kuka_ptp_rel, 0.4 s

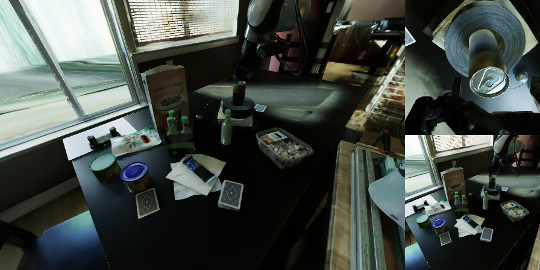R joints -21 11 -3 -133 1 159 -6, 545 -239 236, 25 -11 -96, 30 95 -3, 85. Camera 249 431 463, 51 -63 -59, -80 -60 -4

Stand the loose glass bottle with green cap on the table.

PTP_REL {A1 4.04, A2 2.17, A3 1.27, A4 6.94, A5 -7.57, A6 -14.95, A7 -1.82}
GRIP(84.6)
